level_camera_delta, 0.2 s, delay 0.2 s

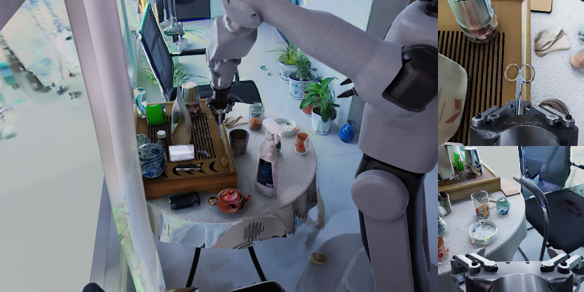R 437 717 1272, -76 59 27, 34 1 94, 101. L -4 755 1123, -5 96 26, 99 0 17, 10. Camera 867, 0 61 80, 100 1 0

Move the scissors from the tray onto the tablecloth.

L555495461500479500490
